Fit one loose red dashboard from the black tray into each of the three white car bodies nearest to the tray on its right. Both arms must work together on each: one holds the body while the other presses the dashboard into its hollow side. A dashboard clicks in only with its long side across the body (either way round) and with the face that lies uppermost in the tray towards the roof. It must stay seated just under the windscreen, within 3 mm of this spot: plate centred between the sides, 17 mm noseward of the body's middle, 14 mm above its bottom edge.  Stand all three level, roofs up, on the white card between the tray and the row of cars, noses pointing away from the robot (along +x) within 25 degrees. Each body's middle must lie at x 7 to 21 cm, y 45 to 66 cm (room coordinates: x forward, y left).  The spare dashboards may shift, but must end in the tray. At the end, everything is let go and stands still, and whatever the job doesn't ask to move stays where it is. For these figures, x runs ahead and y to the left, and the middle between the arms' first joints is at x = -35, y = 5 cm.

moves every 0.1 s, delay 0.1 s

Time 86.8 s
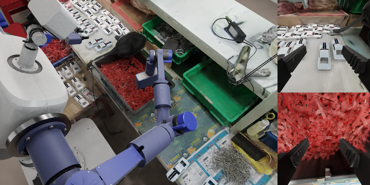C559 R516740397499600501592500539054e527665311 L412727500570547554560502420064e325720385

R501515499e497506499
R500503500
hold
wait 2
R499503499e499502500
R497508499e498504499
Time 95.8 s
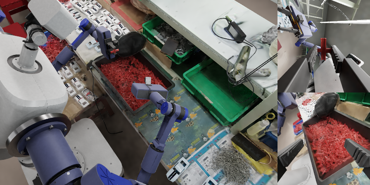C559 R506706383471559575594532510074e505714260 L473670409549466420490406533024e376720411

R570579380467528504500e499500419
R547554414477519501500e499498443
R538541409478518500500e499491444
R547544371469527499500e500482426
R546535358466528496500e502473423
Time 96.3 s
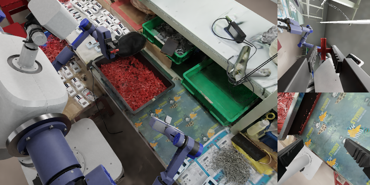C559 R532735332493588547586529458074e505712230 L473670409549466420490406533024e376720411

R533515382472522494500e503472438
R522504413479516494500e503475456
R511499449488509496500e502484474
R504499480496503499500e501493490
R501500496
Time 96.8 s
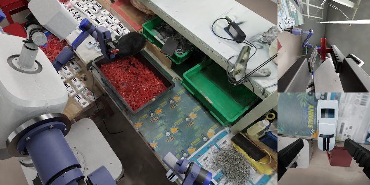C559 R545741286510599510568501427074e506702205 L473670409549466420490406533024e376720411

hold
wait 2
R502513500e494503499
R504539499500501500500e483507497
R502545498e480508497
R499524498e489504499
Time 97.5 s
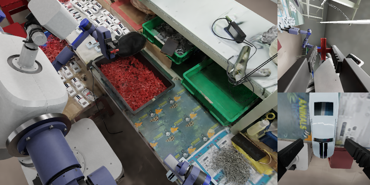C559 R547751285510599510567500426074e503702203 L473670409549466420490406533024e376720411

R500505499
hold
hold
hold
R500500500500501500467
R500500501500501500467
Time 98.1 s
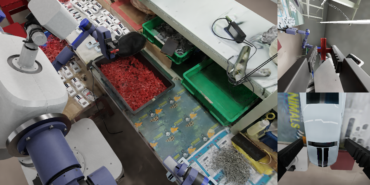C559 R546754285510599510567501426068e500703203 L473670409549466420490406533024e376720411

R500500501500500500479
R499500500500500500491
R500495500500500500491
R500490500500500500491
R500487500
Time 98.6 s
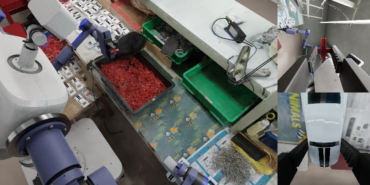C559 R546753285510599510567501426051e500703203 L473670409549466420490406533024e376720411

R501487500
R501487500
R500487500
R500492501
R500497500
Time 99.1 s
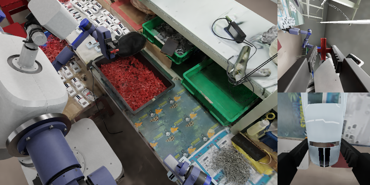C559 R546747285510599510567501426051e503702203 L473670409549466420490406533024e376720411

R500500500
hold
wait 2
R497500511502498501490e500503506
R489500542510492503490e499512520
R477495584520483505490e497522538
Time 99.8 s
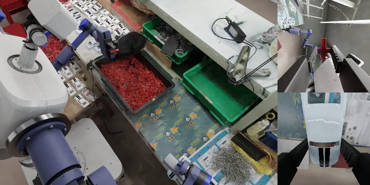C559 R545747289509599514569504428051e504704207 L473670409549466420490406533024e376720411

R463481622530475505490e497528558
R449458649537470504490e498528576
R467468592523482502490e499516549
R458451596525480499490e501510556
R430416633538469496490e502508582
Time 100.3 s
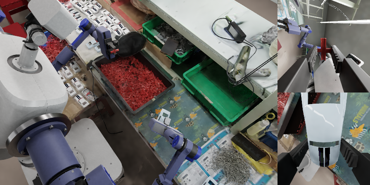C559 R526733345488581558590533472051e503714234 L473670409549466420490406533024e376720411

R449435589526480498490e501504558
R444428574525481497490e501497557
R419400590534473493490e501490575
R442428557523483496490e501491552
R449439538518487496490e500489542
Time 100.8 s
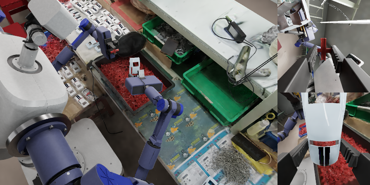C559 R493691394461543582592524531051e503714268 L473670409549466420490406533024e376720411

R440433538520484494490e500486546
R451445526516488496490e499488537
R482479509506496499490e499495514
R496496502
hold
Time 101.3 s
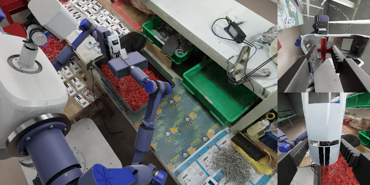C559 R474670406449527582586510550051e503710283 L473670409549466420490406533024e376720411

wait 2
L502498497
L504496494500499501490
L503496494
L502498496
L502499497
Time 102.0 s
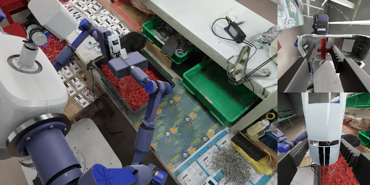C559 R474670406449527582586510550051e503710283 L474669408550467420490406533024e376720410

L502499497
L502499497
L502499497
L502498497
L502498497
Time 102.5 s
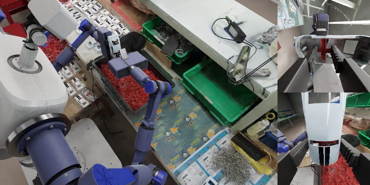C559 R474670406449527582586510550051e503710283 L475668406550467420490406533024e377719409

L502499497
L502499497
L501499497
L501499498
hold
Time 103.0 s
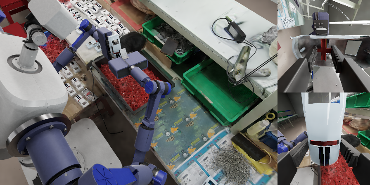C559 R474670406450526582586510550051e503710283 L475668405551467420490406533024e377719408

hold
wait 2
L500500499500500501514
L500500499500500501507
R502499497499500499490 L498502503
R503496494498500499490 L496505507
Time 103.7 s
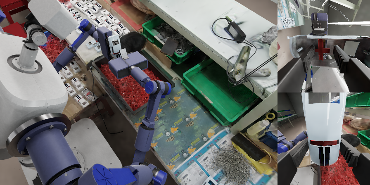C559 R474670406450527582586510550051e504709283 L475667405551467421491406534032e377719408

R504496493494499497490 L494506509
R505496492492499495490 L494505509
R506495492490499493490 L497503505512492482500
R506496492487499492490 L499501501523485464500
R505496494487498491490 L500500500525484460512
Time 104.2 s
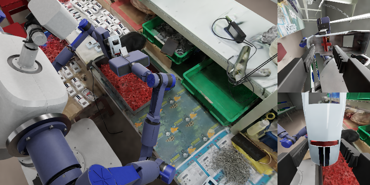C559 R476668402451542576586511550051e512702288 L473670408551467421470407520032e376720409

R504496495487498492490 L500500500526483461512
R503496495487499492490 L500500500526483461523
R503496496488499492490 L500500499526483460518
R502497498488498492490 L500499499525483460521
R501498498487498492490 L500499500525484461513
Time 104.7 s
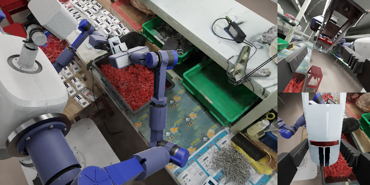C559 R478667399457566561586510550051e522685300 L473670408551467421417459463064e379719407

R500498499487499492490 L500498500520493482506
R500498500487499492490 L500497500515500502500
R500498500487498492490 L500497501515501507500e502499532
R500498500487498492490 L500497501515502508500e504497533
R500498500487499492490 L500497502514502508500
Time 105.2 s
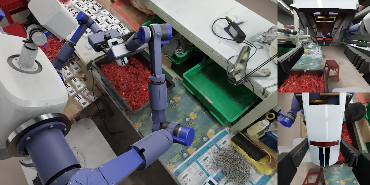C559 R478667398466584541586510550051e524668312 L473669408551486415414489450073e381718414

R499498500488499493490 L501497501513501507500
R499498500493499495490 L501498501509501504500
R500498500493499495490 L500498501509501504500
R501499500490499494490e498469512 L500498501511501506500
R499498500492499495490e501471508 L500497501509501505500
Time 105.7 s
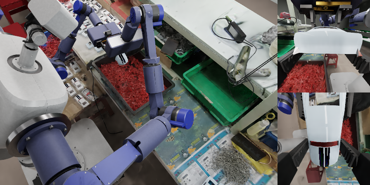C559 R479666398476594524586510549051e522655321 L473668408549509414414489450073e385714426

R500498500493499496490 L500497501509501505500
R500499500492499495490 L500498501511502506500
R500499500493499496490 L500497501509501504500
R499498500494499497490e498478505 L500497501509501504500
R500498500494500496490e499475504 L500498501511502506500
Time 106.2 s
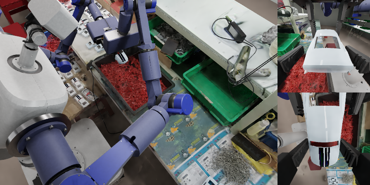C559 R478666398483598510586510550051e519644326 L473666409546528416414490450073e391709436

R501498501496500497490 L500497501509501505500
R500499501496499498490 L500497501508501504500
R500498500496500498490 L500498501509501505500
Re500487501 L500498501506501503500
Re503491499
